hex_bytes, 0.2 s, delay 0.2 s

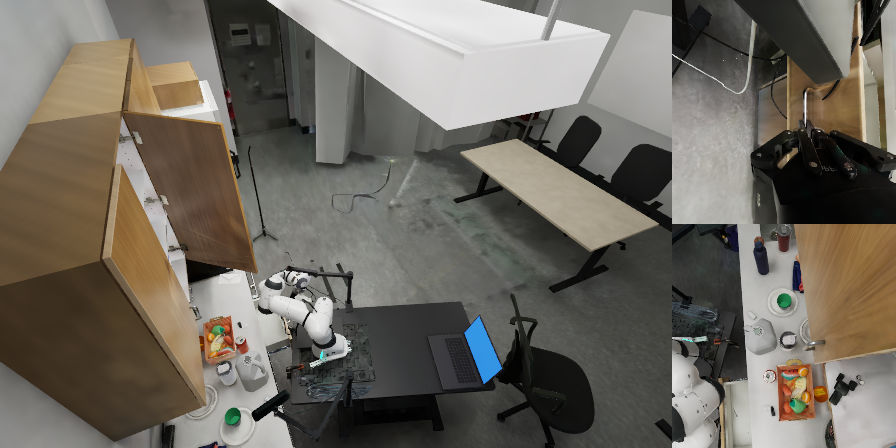R -350 2111 1373, -42 70 -58, -69 -66 -29, 9. Camera 2001, 0 67 74, 100 0 0

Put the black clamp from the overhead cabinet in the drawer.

8188027D980781B811BAC
